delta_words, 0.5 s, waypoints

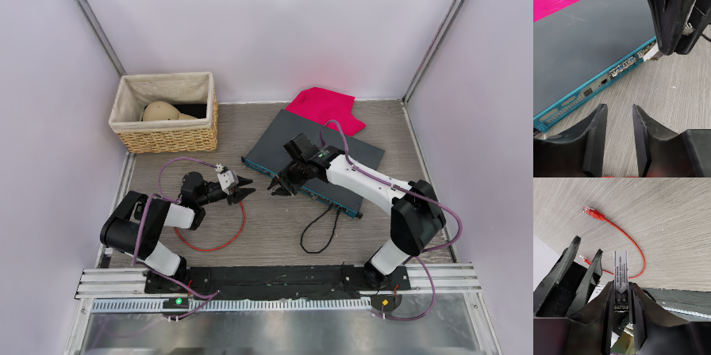R 2 812 426, -45 86 22, 62 48 -62, 13. L -74 841 454, 93 7 37, 36 12 -93, 25. Camera 951, -2 87 50, 100 3 0

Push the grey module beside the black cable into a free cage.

R right 46 down 51 near 16 tipaway 25 ccw 1 tipright 37 close 13 L right 13 down 20 near 7 tipnear 31 ccw 1 tipright 9 open 1
